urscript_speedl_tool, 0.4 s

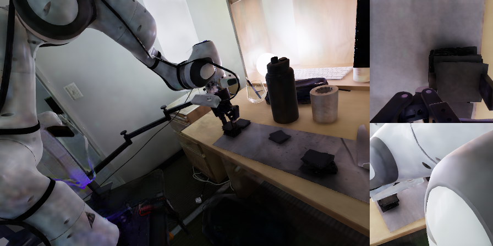R 39 402 686, 0 100 0, -59 0 81, 49. Camera 457, -18 42 89, 92 38 0

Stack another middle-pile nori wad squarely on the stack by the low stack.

speedl(in_tool([0.001, -0.001, 0.001, 0.00, 0.00, 0.00]), a=5)
rq_move(227)
